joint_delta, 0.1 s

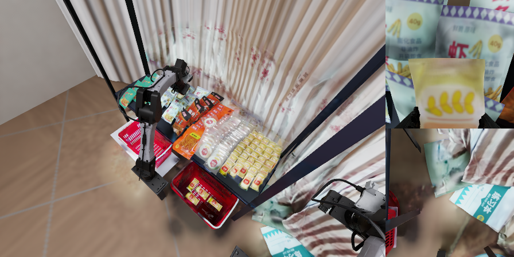R joints -13 78 98 -85 -6 -11, 275 -354 306, 45 1 -89, -1 -100 -1, 94. L joints 21 121 113 -54 0 12, 486 496 157, 43 17 -89, 16 -98 -11, 32. Camera -85 -67 867, 45 38 -81, 65 -76 0

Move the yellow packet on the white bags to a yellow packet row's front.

L500507505493500500497
